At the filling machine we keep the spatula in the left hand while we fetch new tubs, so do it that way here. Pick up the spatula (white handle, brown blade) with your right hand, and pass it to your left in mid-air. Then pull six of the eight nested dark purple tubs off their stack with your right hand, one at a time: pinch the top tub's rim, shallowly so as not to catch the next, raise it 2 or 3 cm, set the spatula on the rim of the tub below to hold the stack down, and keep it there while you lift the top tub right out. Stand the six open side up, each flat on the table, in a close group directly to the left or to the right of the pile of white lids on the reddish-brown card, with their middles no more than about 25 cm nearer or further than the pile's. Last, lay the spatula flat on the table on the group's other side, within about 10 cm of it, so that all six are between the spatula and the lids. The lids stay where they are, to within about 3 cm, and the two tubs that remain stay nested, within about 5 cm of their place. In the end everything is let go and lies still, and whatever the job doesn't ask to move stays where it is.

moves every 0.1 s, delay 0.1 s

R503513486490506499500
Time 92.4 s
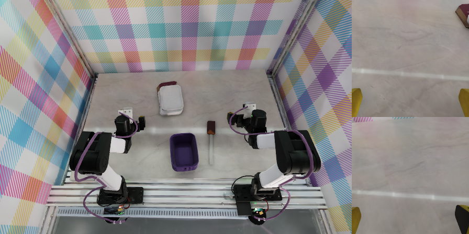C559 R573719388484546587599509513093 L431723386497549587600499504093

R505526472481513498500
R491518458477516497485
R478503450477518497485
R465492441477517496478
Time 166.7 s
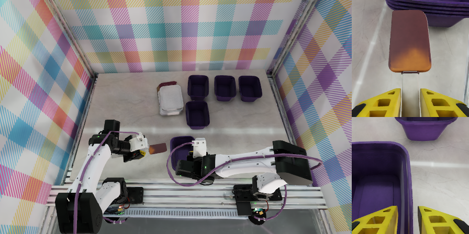C559 R514714331493569572600501509020 L454710332560578516521505402016

R501502499
hold
R500501499499500500481
R500501499499500500480
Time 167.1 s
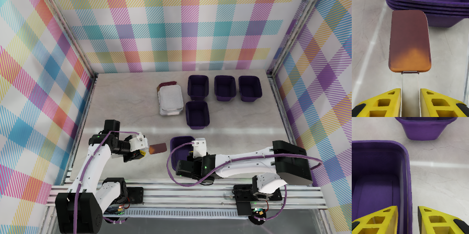C559 R514714331493569572600501509007 L454710332560578516521504402016

R500501500499500500493
R500500500499500500495
R500500499499500500495
R500500499499500500495
R501495499500500501495
R502490499500500503495
R501484499500500505495
R502478500501500508495
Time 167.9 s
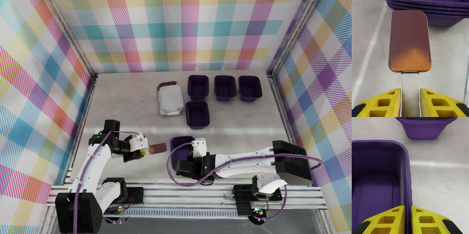C559 R514714331492570571600502509006 L454710332560578516521504402016

R502479500501500507495 L503499498501502501490
R502483501502501505495 L507499496501505501490
R503490501 L511499493501508500490
R504492501 L513498492501509500490
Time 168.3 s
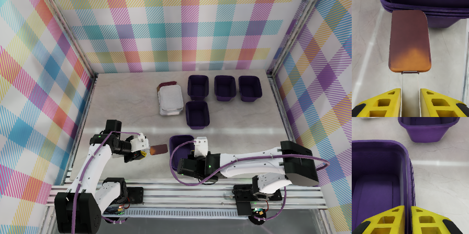C559 R513711330488569571599507509006 L457710330561578513516504401016

R504492501 L512498492501508500490
R504492502 L511498493501508500490
R503492502 L506500497500504500490
R502492502 L502501500
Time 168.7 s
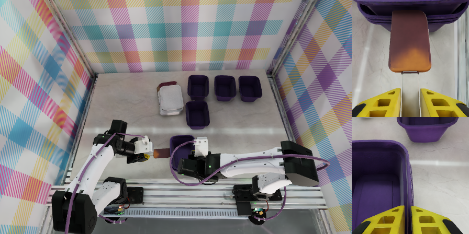C559 R514710330489569571599506509006 L460710328562578508507505400016

R501494502 L499503502498499500490
R500495502 L498504502497499500490
R499496502 L498505502496499500490
R499497502 L498504501497499500490
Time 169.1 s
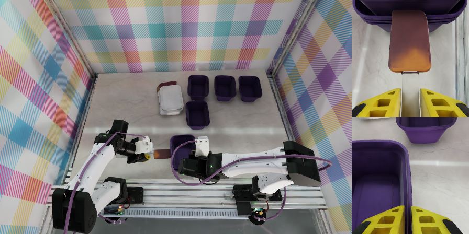C559 R515709330489569571599507509006 L460711328562579505507502400016

R499497502 L499502501
R499497502 L498502501
R499498501 L498502501
R498498501 L498502501
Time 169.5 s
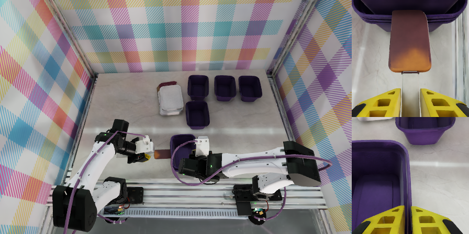C559 R515709331489568572599507509006 L460711328562579505507501400016

R498498500 L498502500
R498499500 L498501500
R498499500 L499501500
hold
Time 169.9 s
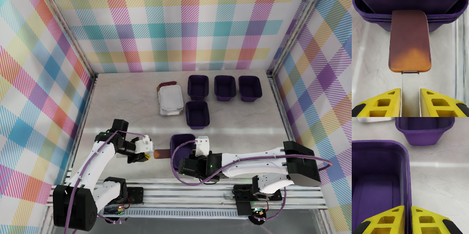C559 R515709331489568572599507508006 L460711328562578505508500400016

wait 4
R504491499499499496495
R508482499498499492495
R504464500498498492495
R500453500499496493495
